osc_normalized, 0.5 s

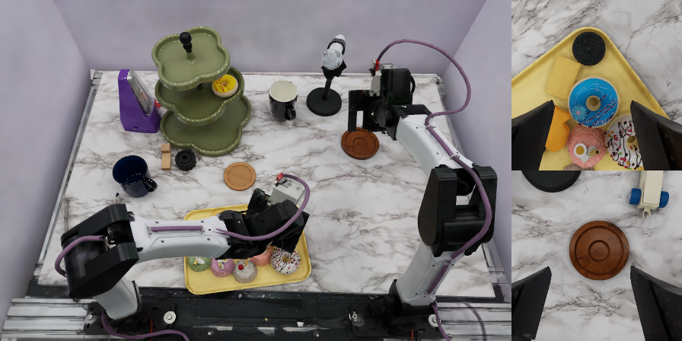R 477 -275 134, 71 4 -70, 6 -100 0, 86. L 208 -35 74, 65 -36 -67, -48 -88 0, 83. Camera -165 16 955, 51 0 -86, 1 -100 0

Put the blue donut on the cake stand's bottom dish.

[0.000, 0.000, 0.000, 0.000, 0.000, 0.000, -1.00, -0.002, -0.007, -0.137, 0.000, 0.000, 0.000, -0.97]
